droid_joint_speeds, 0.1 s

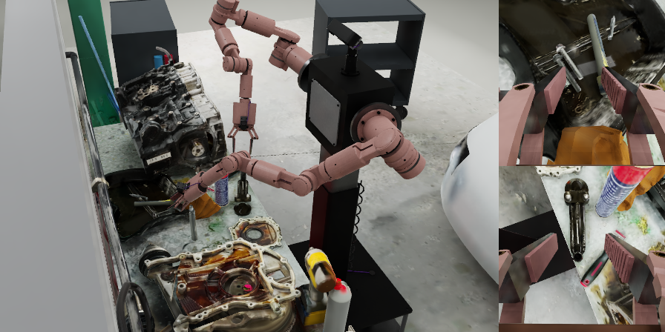R joints 23 62 -16 -110 92 49 31, 303 -144 161, 20 37 -91, 93 -37 5, 56. L joints -137 -119 120 -43 4 46 -42, 610 -52 55, 54 -46 -70, -41 -87 26, 43. Camera 860 1474 1263, -28 -78 -56, -94 34 0

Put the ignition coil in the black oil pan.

[0.00, 0.00, 0.00, 0.00, 0.00, 0.00, 0.00, 0.30, -0.09, 0.04, -0.01, -0.41, -0.12, 0.44, 0.08, 0.46]
